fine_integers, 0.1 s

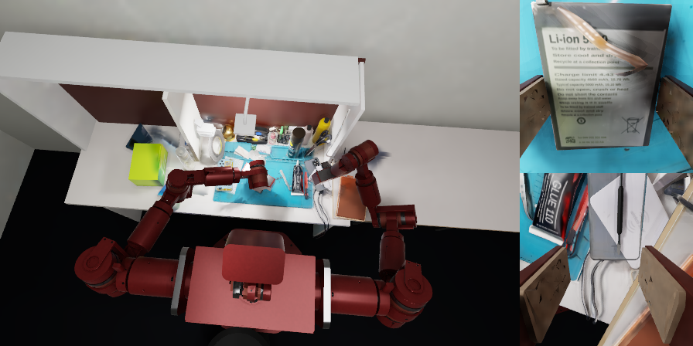R 425 -255 160, 13 6 -99, 43 -90 0, 40. L 424 15 23, 7 -3 -100, -45 -89 0, 62. Camera 35 -10 1263, 33 2 -94, 9 -100 1
42526,-25517,16030,-30305,-6808,-2214,4001,42382,1536,2298,30401,-7166,1163,6162

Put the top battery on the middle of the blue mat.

42514,-25559,15812,-30289,-6871,-2190,4001,42321,1466,2175,30447,-7193,757,4959
